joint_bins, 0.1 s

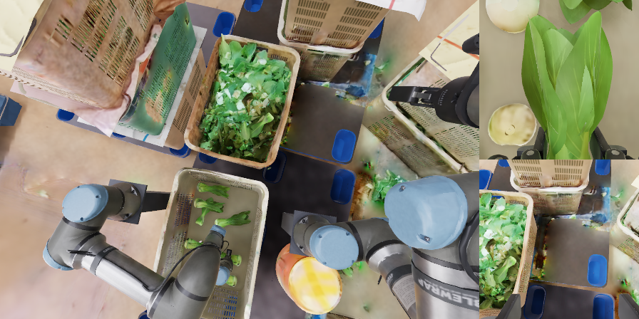R joints -74 -54 -111 -79 84 15, 369 -446 1077, 48 1 -88, -1 -100 -2, 88. L joints -196 -177 -97 6 90 -194, -269 -51 189, 0 0 -100, 100 -4 0, 42. Camera 99 -133 1533, 17 8 -98, 16 -99 -6

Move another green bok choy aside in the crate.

128 128 128 128 128 128 255 131 127 128 128 128 131 7
